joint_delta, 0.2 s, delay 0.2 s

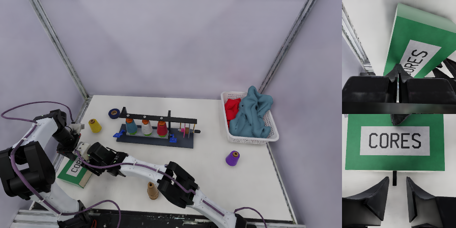R joints 68 147 126 -14 -7 -4, 232 324 63, 19 80 -56, 97 -24 -1, 36. L joints 23 101 76 -64 1 22, 264 429 83, 2 0 -100, 2 -100 0, 0. Camera -73 -54 849, 63 3 -77, 5 -100 0

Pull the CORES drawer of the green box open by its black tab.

R505524524498510503501 L494512477509498494500
